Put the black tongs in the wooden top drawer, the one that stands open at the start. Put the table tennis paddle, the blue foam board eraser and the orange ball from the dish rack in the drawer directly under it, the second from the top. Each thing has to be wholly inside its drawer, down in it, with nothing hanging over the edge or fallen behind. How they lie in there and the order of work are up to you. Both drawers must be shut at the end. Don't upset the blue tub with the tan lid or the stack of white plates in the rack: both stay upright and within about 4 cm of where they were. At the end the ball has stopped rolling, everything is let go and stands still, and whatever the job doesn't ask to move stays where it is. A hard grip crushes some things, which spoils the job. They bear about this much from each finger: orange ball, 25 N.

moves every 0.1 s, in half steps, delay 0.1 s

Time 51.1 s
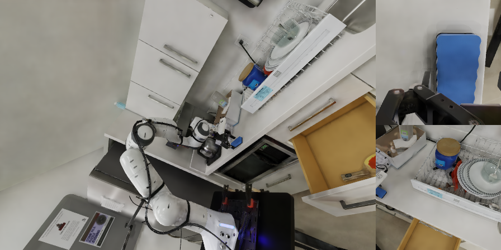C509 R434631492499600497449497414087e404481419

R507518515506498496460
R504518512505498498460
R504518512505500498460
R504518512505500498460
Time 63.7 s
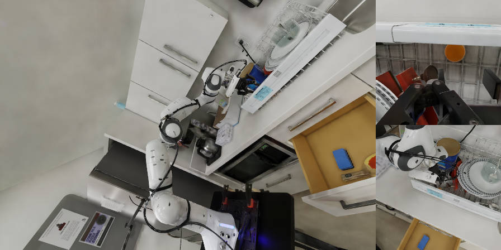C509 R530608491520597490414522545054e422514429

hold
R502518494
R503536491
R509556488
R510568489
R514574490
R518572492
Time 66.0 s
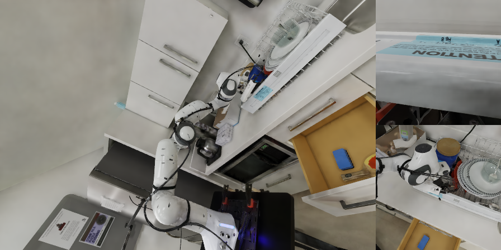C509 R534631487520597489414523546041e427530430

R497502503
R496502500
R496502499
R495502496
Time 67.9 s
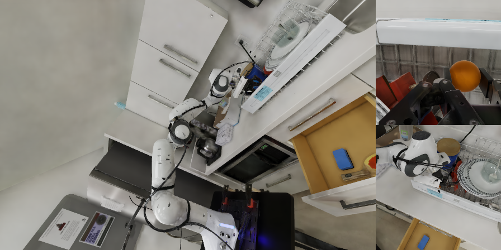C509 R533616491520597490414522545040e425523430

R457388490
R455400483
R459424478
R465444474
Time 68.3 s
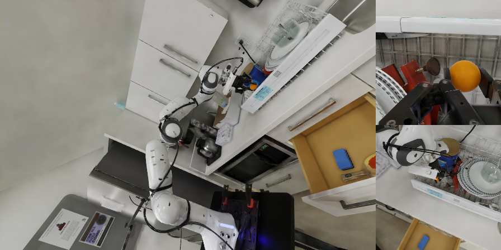C509 R530601493520598490413522545040e422513429

R471466474
R476480478
R481488482
R484488486
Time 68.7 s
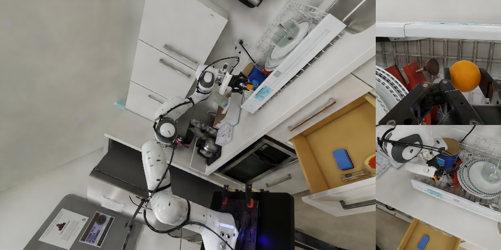C509 R528597491519598490413521545040e420508428

R488486487
R488488487
R490496488
R492508488
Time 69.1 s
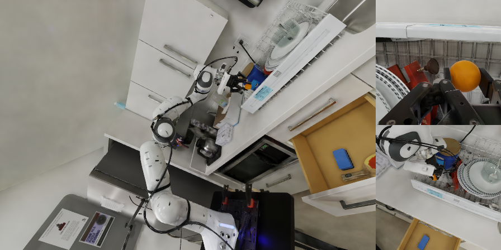C509 R527594491519598490413522544040e419505427

R496516492
R501516496
R504510500
R506502502
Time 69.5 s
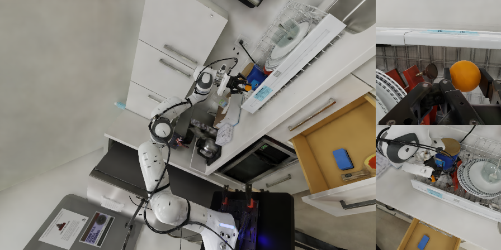C509 R525595489519598489413522545040e418503427

R507498505
R507498505
R505498504
R505498504
R505498504
R505498504
R503500503
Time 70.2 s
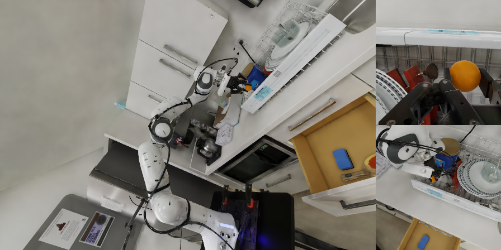C509 R525595489520597489414523545040e418503427

R503502503
R502504501
R502504501
R502506501
R502506501
R500504500
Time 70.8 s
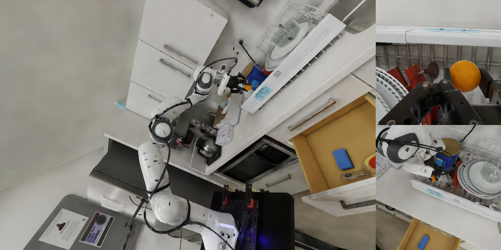C509 R526595490520597489414523545040e418503427

hold
hold
hold
hold
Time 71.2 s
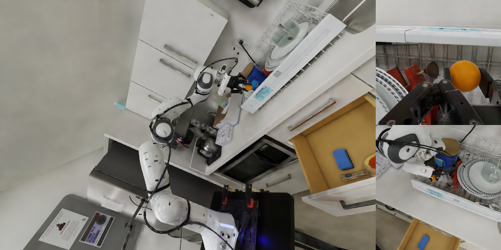C509 R526596490520597489414523545040e418504427

hold
hold
hold
hold
hold
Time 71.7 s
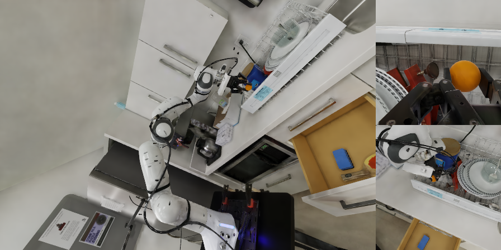C509 R526596490520597489414523545040e418503427

R489490479
R477482457502502501500
R452482412502516505500
R426484372505530508500
R405496341508544512500
R389508327512554515500
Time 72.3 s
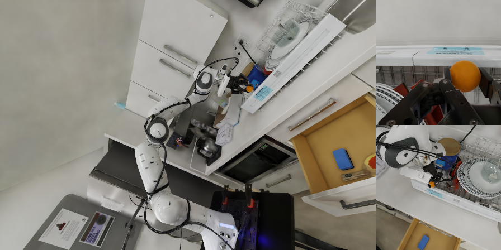C509 R523595479516598485418522552040e416497424

R382530324513558516500
R379546327513560516500
R383560333512560515500
R387568339512562513500
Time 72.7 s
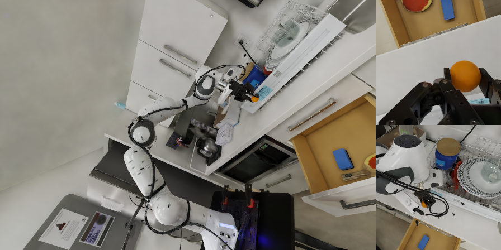C509 R512600452503599484435514575040e412485414

R393574347513562511500
R399578352513564511500
R405592365513566511500
R414604374512568513500
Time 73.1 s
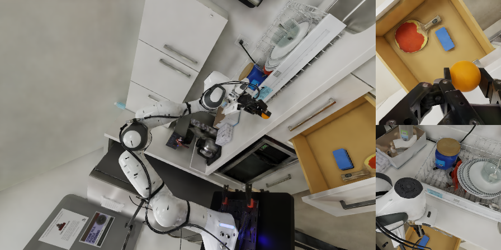C509 R499613427489599487461507592040e411481407

R425626397510570512500
R440646414508572512500
R458670442507570511500
R472688462506568513500
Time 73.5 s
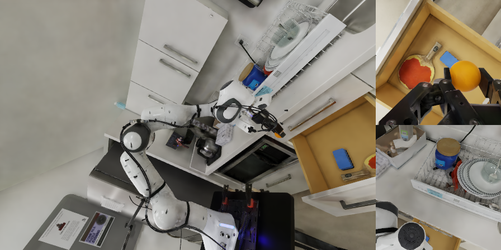C509 R488630410477597498495501600040e417485403

R484698486504566512500
R499702502504564512500
R506704513505558510500
R508704518504550508500
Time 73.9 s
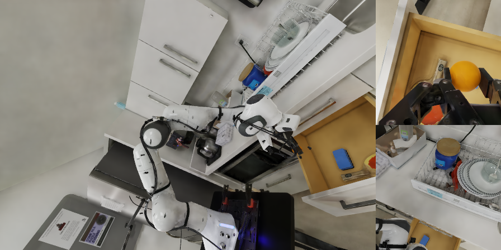C509 R482658406469595508526501596040e430501402

R504704518503538503500
R499702521503528499500
R496688522503518497500
R494674523501512496500
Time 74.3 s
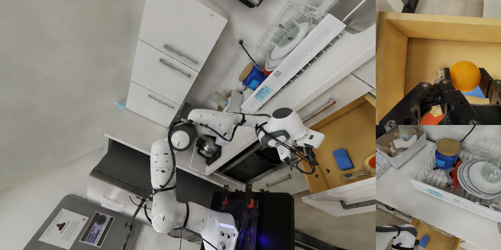C509 R479686407467593513542502591040e439524402

R495654524502508494500
R497638525502508494500
R500616523502508494500
R501600520502508494500
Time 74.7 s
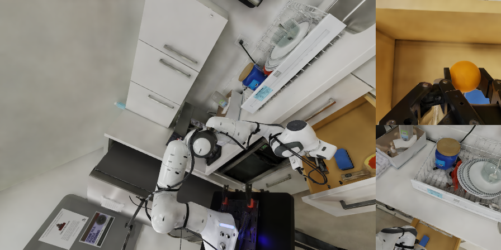C509 R475708410466593514543502590040e440544402

R505584515503508493500
R506574513503508493500
R507562511502508494500
R507552509502508494500
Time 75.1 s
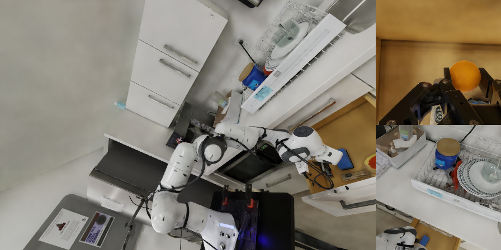C509 R474720412466593514543502590040e439556402

R507536505502506494500
R505522504502506494500
R505512504502506494500
R506506502502506494500
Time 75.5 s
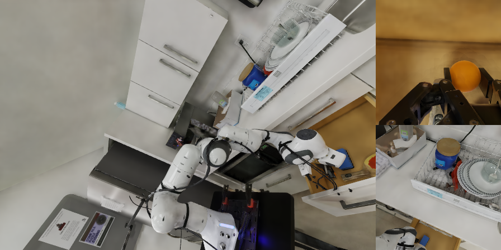C509 R474724412467593514543502590040e438561402

R504506501501506496514
R502506501501506496514
R500506500501506496512e504498482
R500504500501506496500e504498482
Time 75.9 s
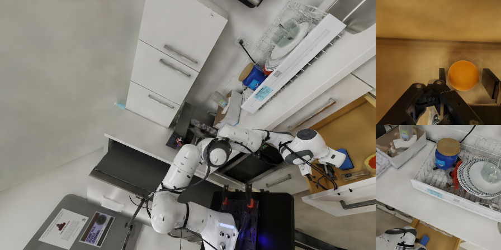C509 R474725413467593514543501590053e438561401

R502504501501506496500
R503504499500506496500
R503504499500506496500
hold
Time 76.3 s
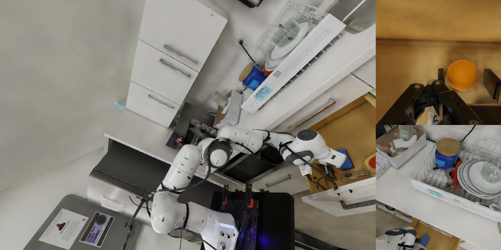C509 R474725413468593516545501589055e438561400

R496502499
R494498498
R494496498
R494496498
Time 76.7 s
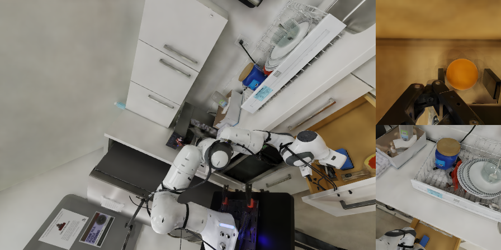C509 R474726413469594516546500589055e438562399

R496494499
R498494499
R500494500
R500494500
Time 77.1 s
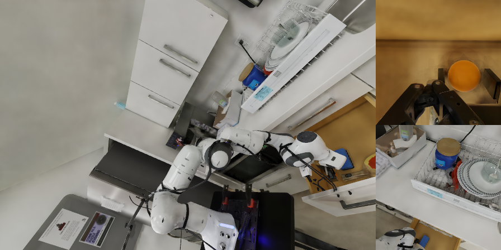C509 R474726413469594516546500589055e438561399

R500494500
R506470496
R512448492
R523400483
R531362473
R532330459505498498460
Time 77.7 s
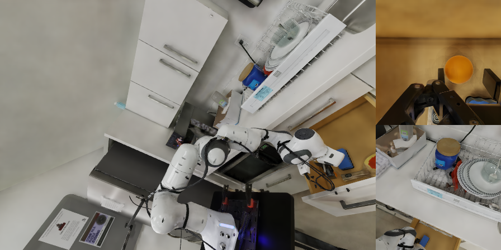C509 R477719412470594516547500588055e440555399

R526312448510498497460
R512304434521498491460
R502306426530498488460
R490322413539500480468
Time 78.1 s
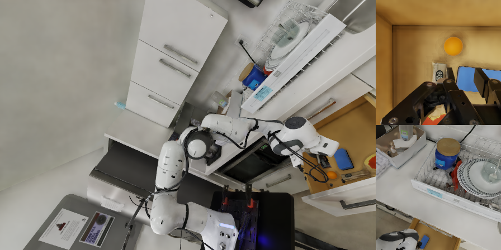C509 R484695405474595519547495588028e441533392

R486340401546502474477
R477382383546502472487
R472418370545502472500
R466458357543502471500
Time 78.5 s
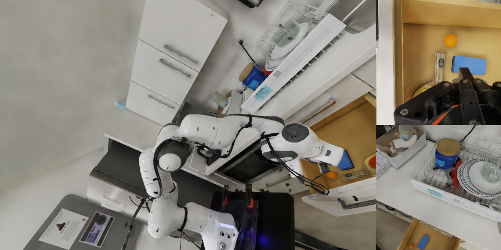C509 R483674389485591539546472584000e437513370

R465484353543502469500
R468502356545502470500
R478512358548502469500
R493544380549504467500
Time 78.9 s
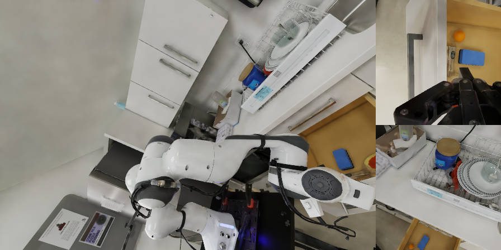C509 R474670364496583555542451577000e427511344

R511574402549504465500
R526618441547504464500
R536650471545504465500
R545654504539504470500
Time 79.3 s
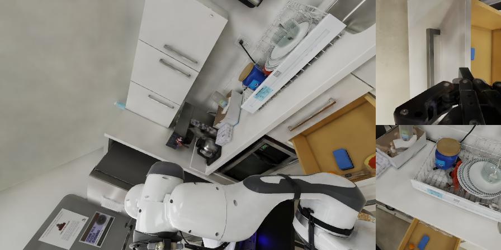C509 R469676349507569572535430563000e418523326

R550648521533504474500
R558608539523502479500
R563572549516500485500
R561538544509500488500
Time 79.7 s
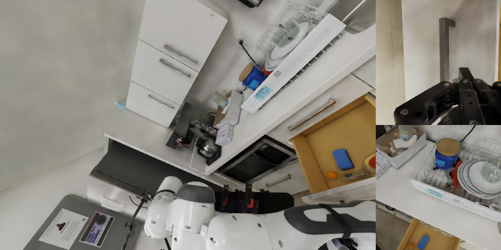C509 R472693354515557581529419551000e416546321

R553520537505500491500
R542514526503500493500
R535516521
R533520521
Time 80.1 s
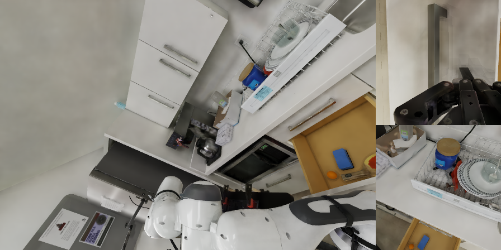C509 R478694362515554583526417549000e418551324

R530522522
R537522533
R542522543
R552522566
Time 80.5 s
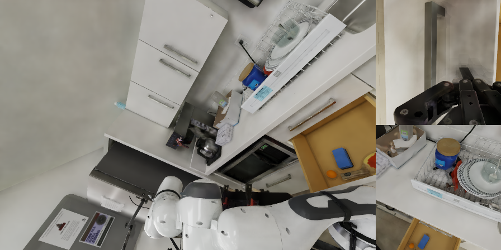C509 R480694364515554583525417549000e419552325

R560522584501506498500e541526551
R573520613502506501500e550528566
R584520636
R593520652
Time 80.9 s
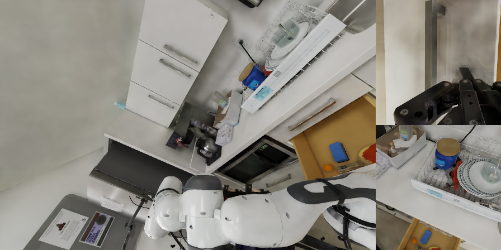C509 R485694374515553583525417549000e423552329

R596520660
R596520660503506499500
R595520657503508497500
R593522652502514494500
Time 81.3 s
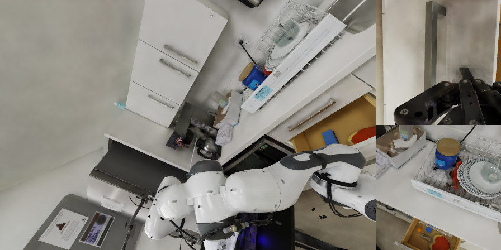C509 R497694396514555583524417551000e430554340

R592524647501518492500e532554597
R588524637500524489500e528552591
R583524627499526487500
R574524604497524486500
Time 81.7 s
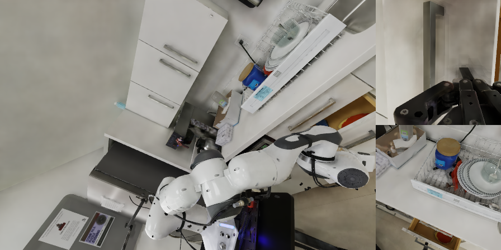C509 R508694418521555581525417550000e435558351

R562524585499522487500
R552526560500518489500
R546530543499514491500e505542562
R541532532500512494500e505536566
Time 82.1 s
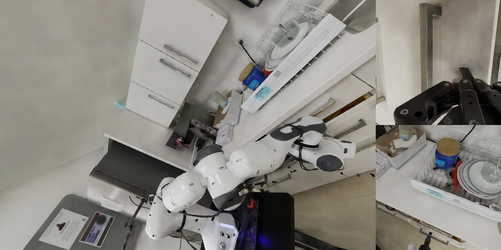C509 R515693433529555578525417549000e437561359

R540532530498508495500
R537530527500506496500
R533528525500504496500
R531526520501506496500
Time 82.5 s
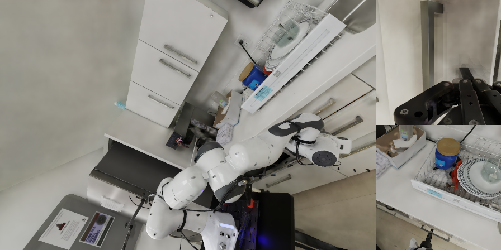C509 R518694438531556577525417550000e439562365

R528526517503506497500
R527526512503506499500e501526556
R526526510503506499500e501524556
R522524508
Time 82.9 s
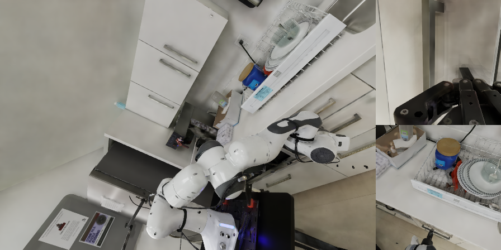C509 R520694441531555577525417549000e439563369

R519518505
R518512504
R516510504505504498500
R516510504505504498500
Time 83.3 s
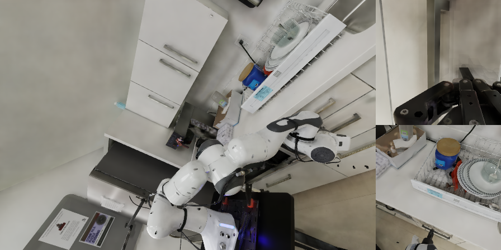C509 R521696442532556576526417550000e439564373

R516510504
R516508504
R513506505
R513502505
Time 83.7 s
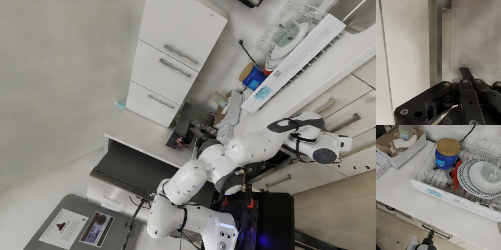C509 R521697441532555577526417549000e439564374

R512500507
R511500506
R511500506
R511500506
R511500506
R511500506
R511500506
R511500506
R511500506
R500490483
R487480459
R466460419501502496540
R446440382501500498540
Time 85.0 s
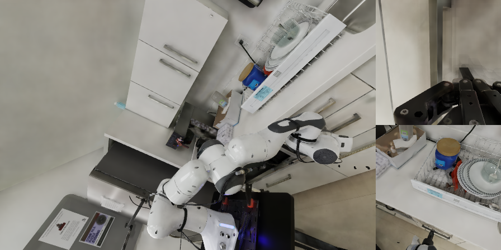C509 R522697440533555577526417548002e439564372

R434428369501500498540e501384387
R428420371500498500540e497376392
R431430400498496499540
R437442430497494501540
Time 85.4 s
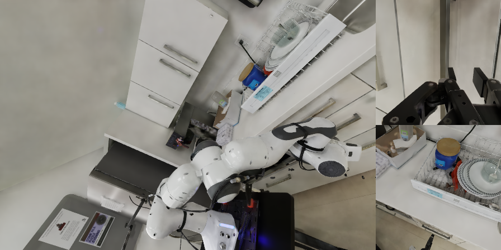C509 R518691424536553577526416547035e439555361

R447458463497494501540
R458472480497494501540
R467482490497496501531
R474486490498496499522
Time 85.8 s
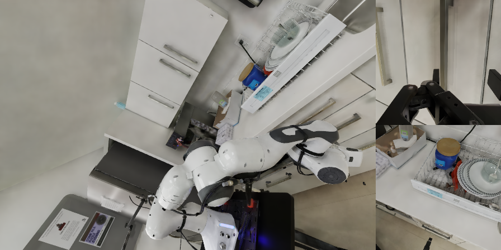C509 R513686419534554577526416547070e439548356

R479488488498498499513
R482486485
R484486486
R490488488
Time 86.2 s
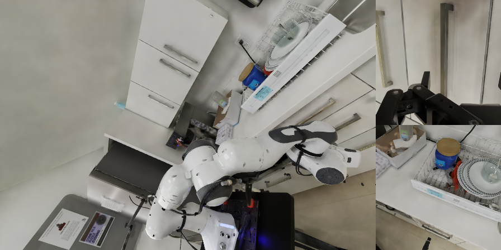C509 R511686419534554577526416548088e439547356

R493492491
R497498497
hold
R502504505
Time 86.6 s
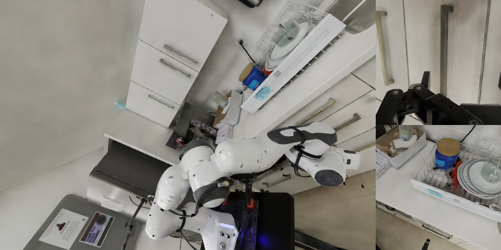C509 R510684417534554577526416548088e438545354

R504504506
R505504504
R505504504
R505502504
R505504504
R505504504
R506504502
R506504500
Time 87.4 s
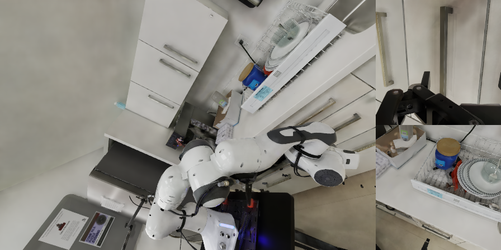C509 R510684418533554577526416548088e438545354

R504504500
R504504500
R503504499
R503504499
R502504501
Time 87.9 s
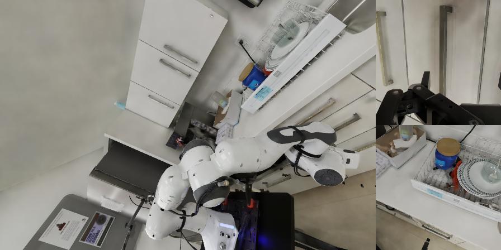C509 R510684418533554577525416548088e438545354

R500504500
hold
hold
hold
